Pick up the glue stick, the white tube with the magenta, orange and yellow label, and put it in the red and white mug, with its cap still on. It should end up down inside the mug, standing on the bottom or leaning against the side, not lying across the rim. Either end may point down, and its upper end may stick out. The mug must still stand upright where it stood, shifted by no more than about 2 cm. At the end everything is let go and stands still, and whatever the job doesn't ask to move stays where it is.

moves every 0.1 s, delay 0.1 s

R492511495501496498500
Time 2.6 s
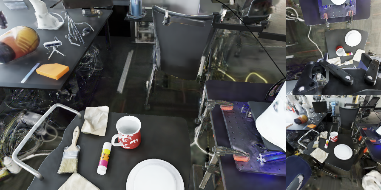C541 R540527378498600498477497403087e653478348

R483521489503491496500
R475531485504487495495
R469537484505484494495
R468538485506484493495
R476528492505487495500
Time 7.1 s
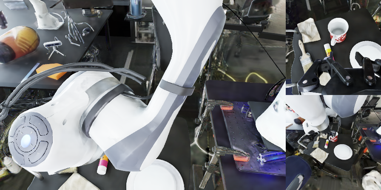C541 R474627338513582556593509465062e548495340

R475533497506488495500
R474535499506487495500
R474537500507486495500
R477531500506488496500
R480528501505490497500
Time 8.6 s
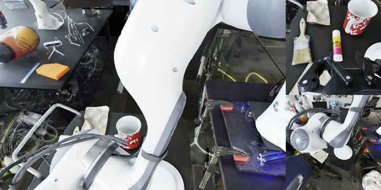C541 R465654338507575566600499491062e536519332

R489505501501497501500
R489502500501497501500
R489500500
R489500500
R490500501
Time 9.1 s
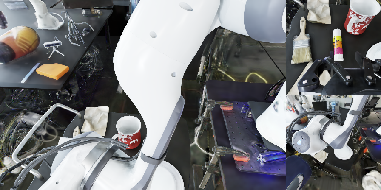C541 R465655338506575566600499492062e535520332

R492501501
R495501500
R497501500
hold
hold
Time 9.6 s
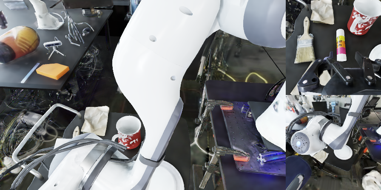C541 R462655338504574567600500494062e535521331

hold
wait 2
R501514506
R502527512
R502538517500501500500
R501531513500502500482
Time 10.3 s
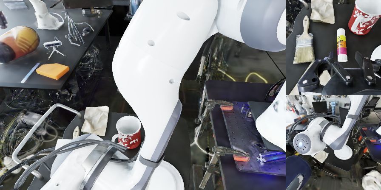C541 R462658339504574567600500495062e535523331

R500520507500502501482
R498509502499502501486
R498502499
R498499499
hold
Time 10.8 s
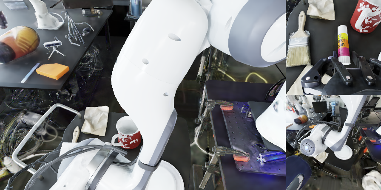C541 R462665342504574567600499495044e533528331

hold
R502501500
R502501500
R502501500
R502500500
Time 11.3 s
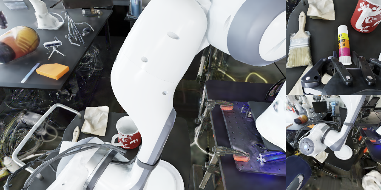C541 R462665342504574567600500493044e533528332

R502500500500500500460
R502500500500500500460
R501500500501500500460
R501500500501500500469
R501500500501500500469
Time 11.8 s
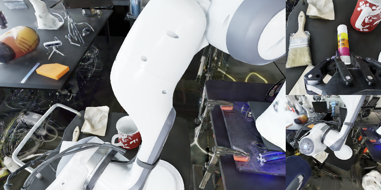C541 R462665342505575566600500493030e533528332

R502500500501500500470
R502500501
R502500501
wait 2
R500492501499500500490
R499484501
R497472501493500500490
R495460502487500501490
R495451502479499501490
R497445504474499501490
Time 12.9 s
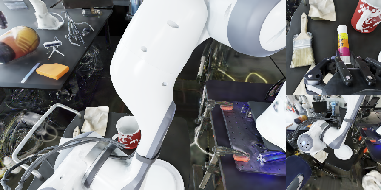C541 R460661342503578563600502493030e534524335

R503444505471500500490
R507444505470500500490
R511446505470499501490
R512447504471498502490
R514448505471498502490
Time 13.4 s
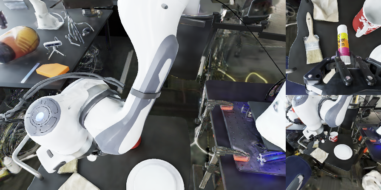C541 R457645344503594534600500491030e539505352

R515448507472498502490
R517449510472498503490
R517451512472498504490
R520454515472498505490
R522456518473499505490
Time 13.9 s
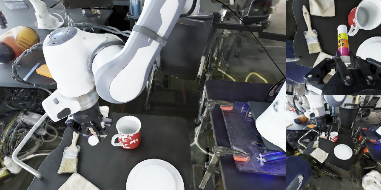C541 R461630346502600499600498491030e550493369

R524460521474499505490
R525464523474499506490
R527470525474499506490
R529475527475499506490
R531481528475499505490
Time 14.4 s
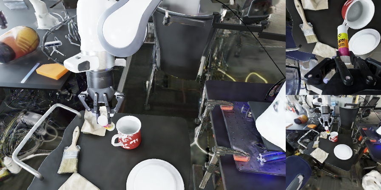C541 R469619354499594465600498491030e564487386

R531486528474499504490
R527491524475499504490
R521495520476499505490
R514497515478499505490
R506496507484499505490
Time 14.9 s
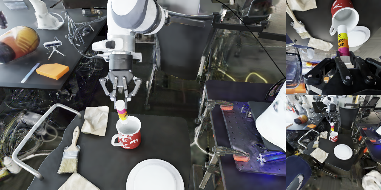C541 R481617366497580441600497492030e574489400

R501496505487499504490
R498494504490499504490
R498493506491499504490
R498493508492500504490
R499494509492500504490
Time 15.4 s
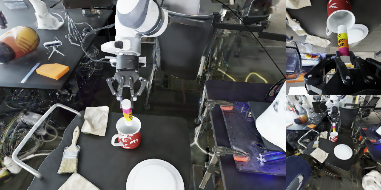C541 R484619368497573432600497493030e577493407

R499495510492500504490
R499495510492500503490
R498495509493500503490
R497495507494500503490
R496494506496500503490
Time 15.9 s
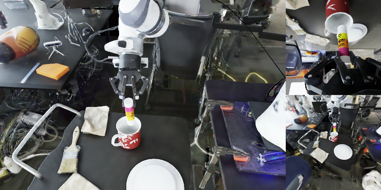C541 R486619370497570428600497493030e579496410

R495494505496500503490
R495493505497500503490
R495493505497500503490
R496495505498500502490
R498497504
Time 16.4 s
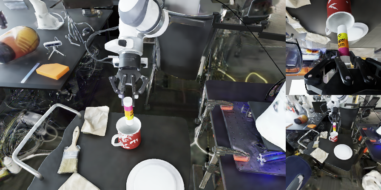C541 R485619371495567426600499493030e579496411

R500499502
hold
hold
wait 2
R500515498
R499530497
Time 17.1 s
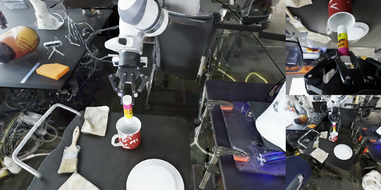C541 R485618372495566425600500493030e579497411

R498543496
R495542496
R493541498
R492537500
R492534502503500502490
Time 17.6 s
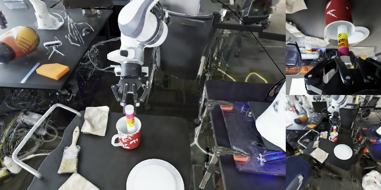C541 R486628370496565424600498493030e575502413

R493530503503500502490
R493526502503500502490
R494522502503499501490
R494520502503499501490
R494519502504499501490
